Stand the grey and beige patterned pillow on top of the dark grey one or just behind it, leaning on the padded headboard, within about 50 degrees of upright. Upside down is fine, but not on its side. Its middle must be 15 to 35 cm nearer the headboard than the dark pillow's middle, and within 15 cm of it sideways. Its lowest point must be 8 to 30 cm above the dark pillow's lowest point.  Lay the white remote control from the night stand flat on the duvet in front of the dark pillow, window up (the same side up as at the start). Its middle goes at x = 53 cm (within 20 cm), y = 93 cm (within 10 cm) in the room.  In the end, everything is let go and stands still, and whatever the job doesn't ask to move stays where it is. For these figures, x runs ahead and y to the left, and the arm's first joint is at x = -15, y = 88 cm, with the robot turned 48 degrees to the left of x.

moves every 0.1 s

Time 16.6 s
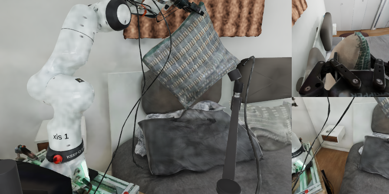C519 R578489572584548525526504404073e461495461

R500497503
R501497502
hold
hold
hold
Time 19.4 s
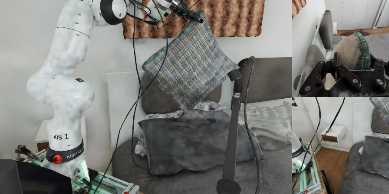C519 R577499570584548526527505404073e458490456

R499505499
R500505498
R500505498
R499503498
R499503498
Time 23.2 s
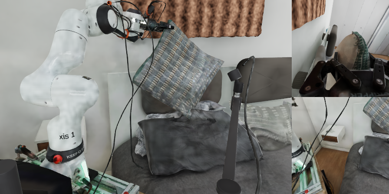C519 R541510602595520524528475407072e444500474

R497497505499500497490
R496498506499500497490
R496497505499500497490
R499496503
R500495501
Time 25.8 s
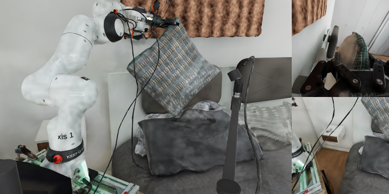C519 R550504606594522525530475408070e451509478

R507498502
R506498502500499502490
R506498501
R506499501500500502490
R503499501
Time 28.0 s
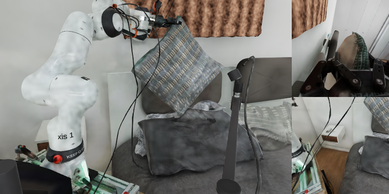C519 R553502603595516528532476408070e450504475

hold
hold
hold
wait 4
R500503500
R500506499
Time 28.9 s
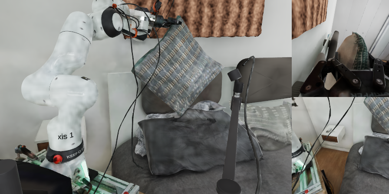C519 R553503603595515529532476408070e450503475

R501505499
R501503498
R500504499
R500506499
R500506499
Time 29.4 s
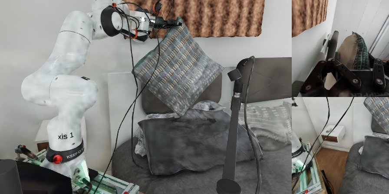C519 R553504603595515529531476408070e450503474

R500505499
R500505500
R500504500
R500504500
R500504501
R500503501
R500503500
R500503500
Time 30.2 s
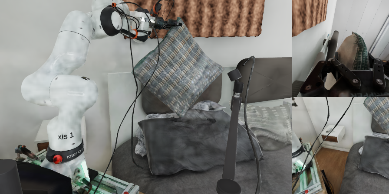C519 R553505602595515529531476408069e450502474

R500503500
hold
hold
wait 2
R501495499
R503492498
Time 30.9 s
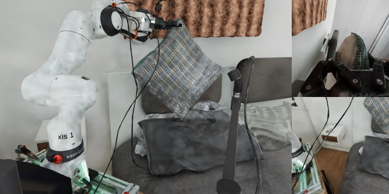C519 R553505602595515529532477408069e450502474

R504487496501500500490
R505484495
R507481493501500500490
R510479492
R513477490501500500490
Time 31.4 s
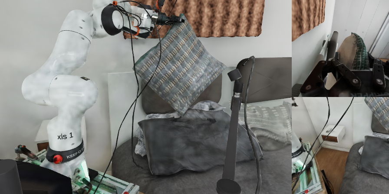C519 R557498599595516528531480407069e452501472

R516477487502500500490
R519479485503500500490
R521481484503500500490
R525484482503500501490
R526485481503500501490
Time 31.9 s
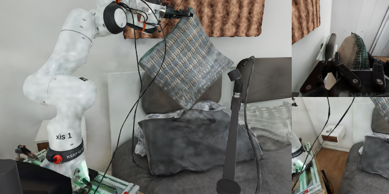C519 R569490591594516529531487406069e456500469

R517489488
R517492488502500500490
R521494485503500501490
R524492483503500500490
R525493483503500499490
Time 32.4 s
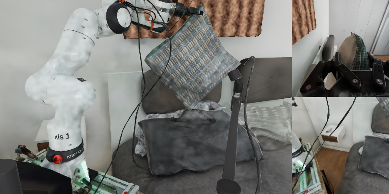C519 R581487583594516529530492405068e461500466

R523495484504500500490
R522496485503500500490
R525496483503500500490
R525498484503500501490
R522498486503500500490
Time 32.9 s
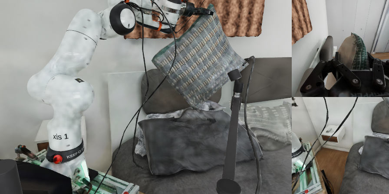C519 R592488575594517529529499404068e466501464

R525499484503500500490
R525501484504500500490
R522500486503500500490
R523501485503500500490
R524502485504501500490
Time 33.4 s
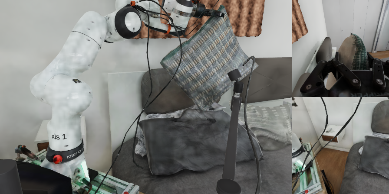C519 R606490566594516529528506404067e473504462

R519501489
R518501490502500499490
R516501490503500500490
R514500491
R513501492501499500490
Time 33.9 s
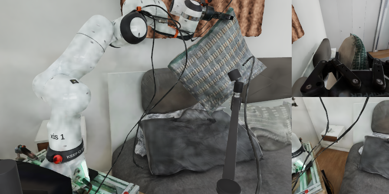C519 R616493561594516529528510404067e479509461

R510500494502500500490
R511500493
R510500494501500499490
R507498496
R505497497501500500490
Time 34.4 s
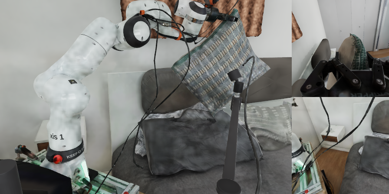C519 R621495558594516529527513405067e482512460

R505499497
R506499496
R505498496501499499490
R504497498
R502497499
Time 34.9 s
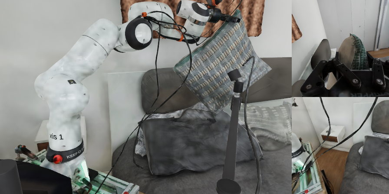C519 R623496556594516530528514405066e484513459

R500497500
R499496501
R499496500
R500496499
R500497499
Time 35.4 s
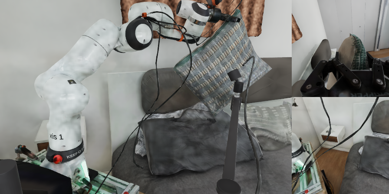C519 R623495556594515530528514405066e484514460

hold
hold
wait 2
R498500503
R497501505
R497501505
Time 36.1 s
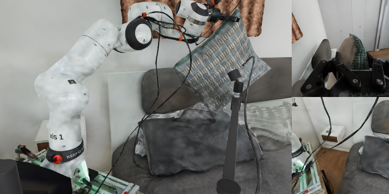C519 R622495558594515530528514405066e484514460

R497501505
R498501505
R498501505
R498502504
R498503503
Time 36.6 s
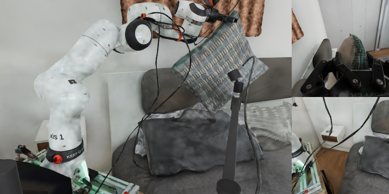C519 R621496560594516530528514405066e483514461

R499505502
R500505501
R501504500
R500504500
R500505501
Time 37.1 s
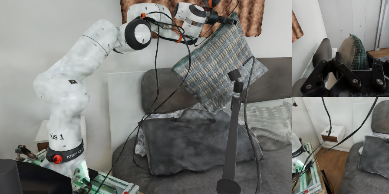C519 R621499561594516530528514405066e483514461

R500504500
R500503499
R500504500
R499505500
R499505501
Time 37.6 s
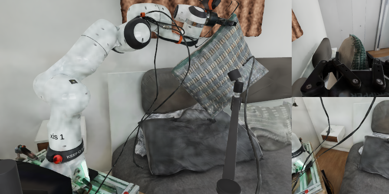C519 R621501561594515530528514405066e482514461

R500505500
R500505500
R500505500
R500506501
R500505500
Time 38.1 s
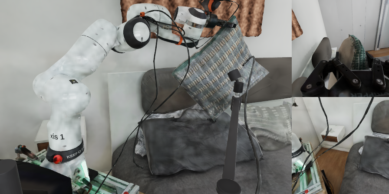C519 R621503561594515530528514405065e482513462

R500505500
R499504500
R499502501
hold
hold
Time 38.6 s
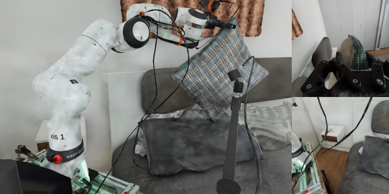C519 R620504561594515530528514405065e481513462

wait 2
R499497501
R498494502
R496489503501499501490
R494488504
R493486505500498503490
R492485507500498503490
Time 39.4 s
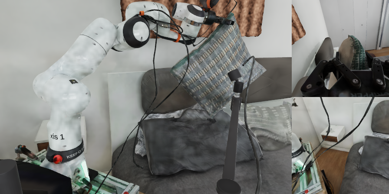C519 R618499563594516531529515406065e481512461

R490485509500497503490
R489486510500497503490
R490491510500497503490
R491492509500498503490
R494496507
